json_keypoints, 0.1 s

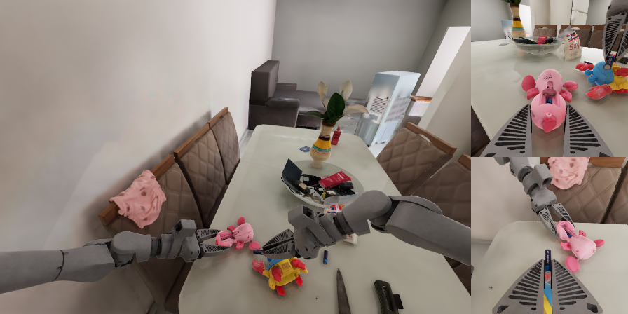R 412 -84 118, 15 69 -71, 98 -21 -1, 12. L 502 62 38, 38 -82 -43, -91 -42 0, 65. Base. Camera 51 23 691, 85 -1 -52, 0 -100 1
{"right": {"points": [394.2, -166.8, 203.0, 396.1, -80.4, 118.3, 427.3, -87.1, 118.1]}, "left": {"points": [456.4, 160.4, 90.4, 463.4, 44.4, 38.2, 540.8, 80.5, 38.3]}, "base": [0.0, 0.0, 0.000]}

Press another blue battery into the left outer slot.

{"right": {"points": [437.4, -132.6, 205.7, 430.7, -50.2, 118.2, 450.7, -51.2, 118.0]}, "left": {"points": [456.3, 160.5, 90.1, 481.2, 52.8, 38.2, 523.1, 72.3, 38.2]}}
